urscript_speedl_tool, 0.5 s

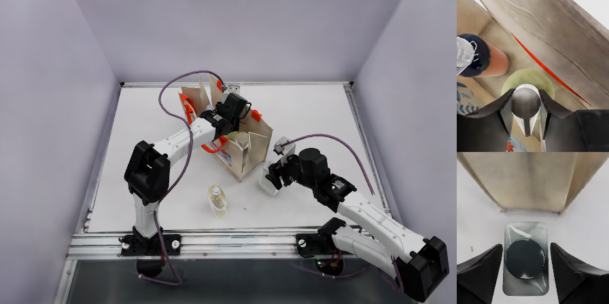R 157 809 390, -61 52 59, 70 0 72, 60. L 0 805 592, 5 65 76, 100 0 -8, 29. Camera 961, 0 87 50, 100 0 0

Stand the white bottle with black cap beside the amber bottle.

speedl(in_tool([-0.001, 0.000, 0.001, 0.00, 0.00, 0.00]), a=5) # right
rq_move(201) # right
speedl(in_tool([0.004, 0.002, -0.001, -0.01, 0.02, -0.01]), a=5) # left
rq_move(255) # left
